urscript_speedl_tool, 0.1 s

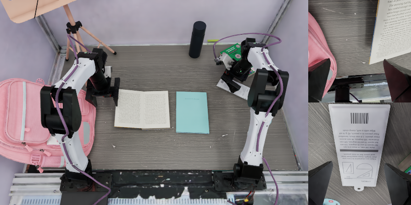R 377 931 628, -19 97 12, 53 0 85, 85. L -231 866 491, 8 100 -1, 100 -8 1, 86. Camera 967, -2 87 49, 100 2 0

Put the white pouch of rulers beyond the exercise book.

speedl(in_tool([-0.010, -0.004, 0.033, 0.01, 0.01, 0.02]), a=5) # right
rq_move(0) # right
speedl(in_tool([0.000, 0.000, 0.000, 0.00, 0.00, 0.00]), a=5) # left
rq_move(0) # left
